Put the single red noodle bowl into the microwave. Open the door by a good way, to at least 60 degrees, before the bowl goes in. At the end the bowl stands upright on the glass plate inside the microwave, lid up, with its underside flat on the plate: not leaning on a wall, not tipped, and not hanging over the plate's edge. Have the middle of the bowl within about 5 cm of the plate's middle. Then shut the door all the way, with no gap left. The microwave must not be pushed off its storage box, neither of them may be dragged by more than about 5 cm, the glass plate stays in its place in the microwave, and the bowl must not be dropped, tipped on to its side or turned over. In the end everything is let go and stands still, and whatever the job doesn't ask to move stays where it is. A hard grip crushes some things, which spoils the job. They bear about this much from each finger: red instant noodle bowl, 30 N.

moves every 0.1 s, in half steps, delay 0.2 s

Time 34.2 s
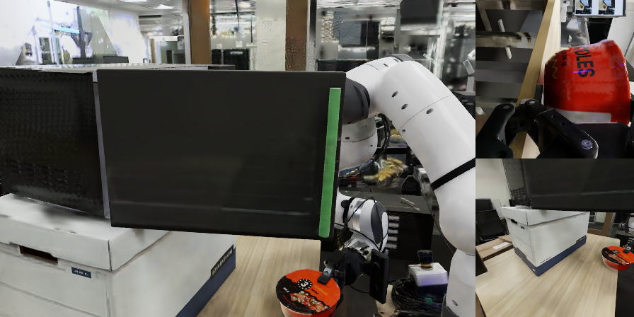C515 R546636438437509423495400492079e570519455

R493418506487498505500
R478388510483498510500
R483406510486498507500
R492434508491498505500
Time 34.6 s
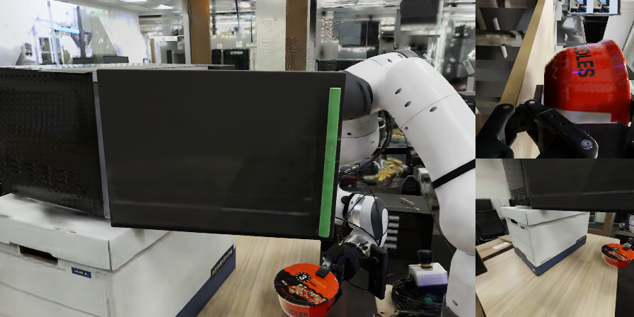C515 R544630439436505423497400495079e571516454

R504462502496496500500
R511478496494498499500
R514486493494498499500
R514488493494498499500
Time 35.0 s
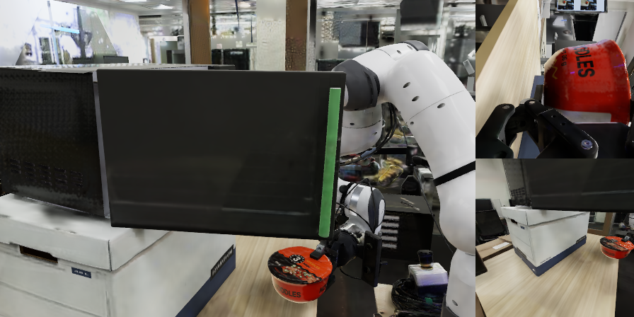C515 R541622441436502423500400497079e573512451

R511488496
R504492500
R500494500
R497496501
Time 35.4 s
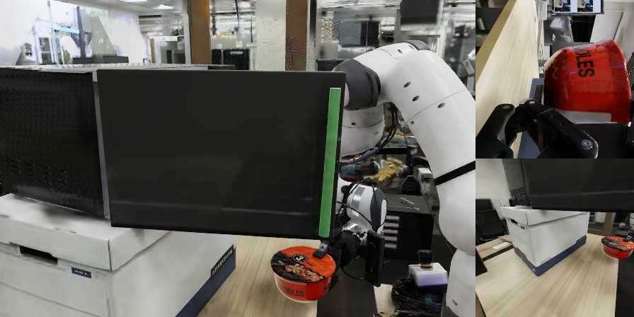C515 R542621440437500423500400500079e574512452

hold
hold
hold
hold
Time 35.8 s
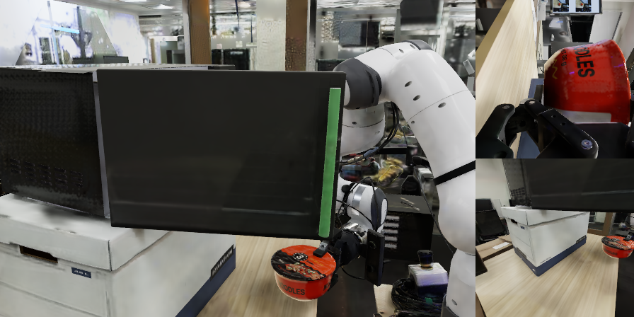C515 R542620440437499423500400500079e574512452

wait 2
R481460498
R462420496500504500500
R444380493
R432356490502508501500
